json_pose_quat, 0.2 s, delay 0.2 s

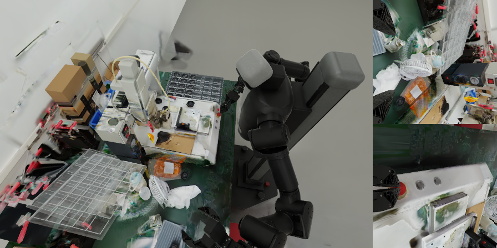R 174 -174 150, 41 60 -68, 91 -21 37, 0. L 270 557 366, 71 -40 -58, -49 -87 -1, 92. Camera 259 670 1201, 11 -55 -83, -98 -19 0
{"right": {"position": [0.174, -0.174, 0.150], "rotation": [0.088, -0.673, -0.623, -0.389], "gripper": 0.000}, "left": {"position": [0.270, 0.557, 0.366], "rotation": [0.113, 0.861, -0.228, 0.441], "gripper": 0.092}}

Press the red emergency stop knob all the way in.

{"right": {"position": [0.176, -0.172, 0.148], "rotation": [0.089, -0.671, -0.625, -0.389]}}
